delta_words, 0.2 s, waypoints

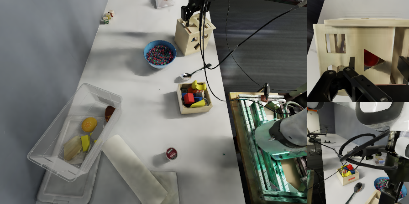R 198 473 696, 11 99 2, -92 11 -37, 71. Camera 627, -2 89 45, 100 2 0

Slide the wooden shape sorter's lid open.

R left 3 down 13 away 4 tipaway 1 tipleft 1 close 1
